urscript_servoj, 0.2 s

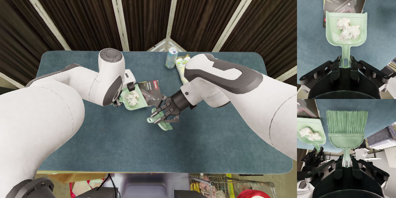R joints -20 15 26 -130 47 106 -9, 405 -34 181, -43 73 -53, -86 -51 -1, 21. L joints -25 14 13 -130 6 137 -1, 501 171 108, -9 16 -98, -87 -49 0, 29. Camera 228 -4 838, 37 1 -93, 4 -100 0
servoj([-0.3491, 0.2568, 0.4509, -2.2634, 0.8130, 1.8487, -0.1498]) # right
rq_move(193) # right
servoj([-0.4295, 0.2516, 0.2303, -2.2655, 0.1091, 2.3868, -0.0111]) # left
rq_move(169) # left

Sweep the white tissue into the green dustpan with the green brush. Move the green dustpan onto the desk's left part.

servoj([-0.3263, 0.2427, 0.4419, -2.2333, 0.6630, 1.8336, -0.1429]) # right
rq_move(255) # right
servoj([-0.4922, 0.3516, 0.2387, -2.0499, 0.1899, 2.1258, -0.1485]) # left
rq_move(255) # left
